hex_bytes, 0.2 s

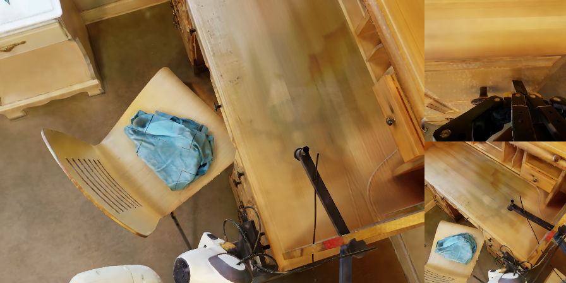R 150 1358 46, 64 74 19, 29 0 -96, 0. Camera 1265, 0 97 25, 100 0 0

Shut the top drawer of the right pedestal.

7FE804801800800800FFF
